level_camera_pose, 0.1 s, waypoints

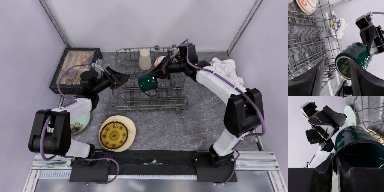R 15 598 463, -91 36 21, 30 92 -25, 6. L -112 649 477, 73 12 67, 34 -91 -22, 45. Camera 853, -2 87 49, 100 3 0
R504650366409536521530592475006 L472662369573512567534409478045

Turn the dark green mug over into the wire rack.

R502642375405523523513592463000 L479655360576496564512403479045
